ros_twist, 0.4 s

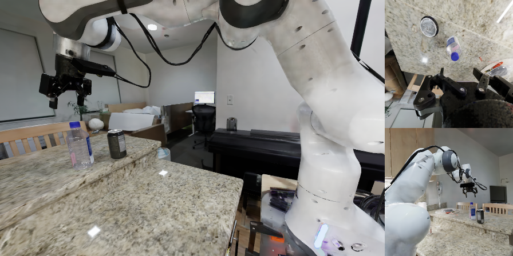R 776 189 234, 35 9 -93, -28 96 -2, 88. Camera 167 443 271, 43 -87 -24, -90 -43 -2

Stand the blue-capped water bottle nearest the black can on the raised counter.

twist: {linear: {x: 0.001, y: 0.001, z: -0.002}, angular: {x: 0.00, y: -0.01, z: 0.00}}
gripper: {position: 0.088}
